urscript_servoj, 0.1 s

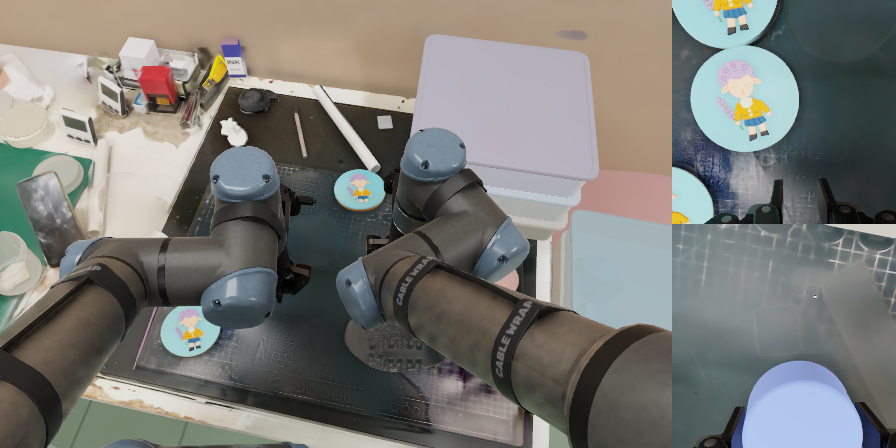R joints -45 -105 -120 -45 90 30, 437 2 51, 0 1 -100, 26 -97 -1, 74. L joints -74 -77 -143 -50 90 8, 330 203 79, -1 0 -100, 13 -99 0, 27. Camera -6 10 875, 52 13 -85, 25 -97 0
servoj([-0.7870, -1.8299, -2.0986, -0.7842, 1.5763, 0.5207]) # right
rq_move(40) # right
servoj([-1.2981, -1.3453, -2.4923, -0.8790, 1.5737, 0.1370]) # left
rq_move(177) # left

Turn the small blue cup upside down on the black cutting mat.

servoj([-0.7871, -1.8379, -2.1023, -0.7732, 1.5761, 0.5203]) # right
rq_move(109) # right
servoj([-1.2989, -1.3434, -2.4940, -0.8767, 1.5753, 0.1342]) # left
